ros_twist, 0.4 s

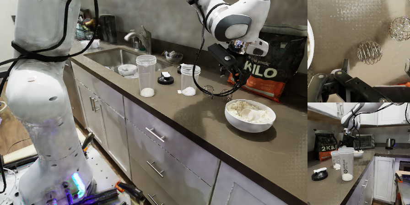R 671 -129 98, 19 20 -96, 33 91 26, 88. Camera -46 -477 432, 56 66 -51, 76 -65 -1

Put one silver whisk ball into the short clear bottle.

twist: {linear: {x: 0.011, y: -0.004, z: -0.006}, angular: {x: 0.00, y: 0.00, z: -0.01}}
gripper: {position: 0.088}
